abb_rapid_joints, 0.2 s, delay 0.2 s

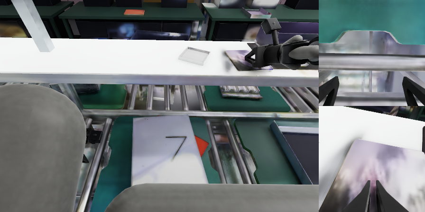R joints -13 40 15 -125 45 68 -9, 612 -273 374, 81 25 -53, 30 -95 1, 7. L joints -22 77 -48 -95 -2 -5 -50, 386 350 61, 0 -29 -96, -100 0 0, 85. Torso joints 699. Base. Camera 64 62 666, 70 0 -71, 1 -100 1
T_ROB_R: MoveAbsJ [-12.6,39.7,14.7,-125.1,44.9,67.9,-9.2], vmax, fine, tool0;
T_ROB_R: g_MoveTo 7.4;
T_ROB_L: MoveAbsJ [-22.5,76.8,-48.3,-95.3,-1.7,-4.6,-49.9], vmax, fine, tool0;
T_ROB_L: g_MoveTo 84.7;
Set_torso [699.2];
Set_base [0.0,0.0,0.0];

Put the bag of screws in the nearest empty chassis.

T_ROB_R: MoveAbsJ [-5.3,40.1,22.8,-134.6,49.1,72.3,-8.0], vmax, fine, tool0;
T_ROB_R: g_MoveTo 8.6;
T_ROB_L: g_MoveTo 85.7;
